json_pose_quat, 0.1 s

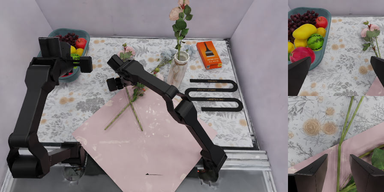R 371 111 71, 32 18 -93, 37 -93 -5, 30. L 358 311 267, 75 1 -66, 2 -100 0, 86. Camera -94 11 845, 46 0 -89, 3 -100 1
{"right": {"position": [0.371, 0.111, 0.071], "rotation": [0.059, -0.965, -0.183, -0.179], "gripper": 0.030}, "left": {"position": [0.358, 0.311, 0.267], "rotation": [0.005, -0.912, -0.006, -0.411], "gripper": 0.086}}

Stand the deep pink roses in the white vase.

{"right": {"position": [0.377, 0.115, 0.047], "rotation": [0.058, -0.965, -0.184, -0.178]}}
